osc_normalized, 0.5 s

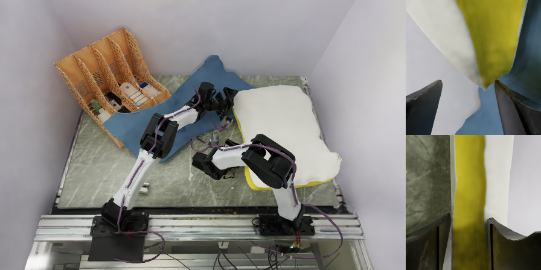R 284 -178 74, 75 -61 -25, 14 -22 96, 46. L 567 -137 70, 29 -91 -30, -5 30 -95, 73. Camera -182 40 963, 52 -3 -85, -1 -100 4

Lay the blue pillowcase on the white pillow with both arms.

[0.000, -0.001, 0.000, 0.002, 0.008, -0.007, 0.69, -0.148, 0.297, 0.246, -0.045, 0.043, 0.021, -0.59]
